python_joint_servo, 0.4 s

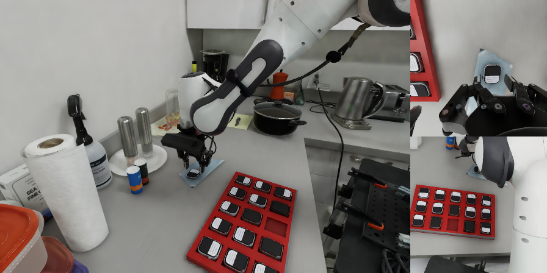R joints 24 49 -6 -93 3 142 94, 650 222 32, 3 -3 -100, 97 25 2, 56. Camera 248 645 483, 56 -67 -48, -76 -65 2
arm.servo_j([0.426, 0.860, -0.104, -1.617, 0.050, 2.476, 1.641])
arm.gripper.move(0.056)

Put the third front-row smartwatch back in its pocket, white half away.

arm.servo_j([0.399, 0.896, -0.081, -1.579, 0.078, 2.457, 1.627])
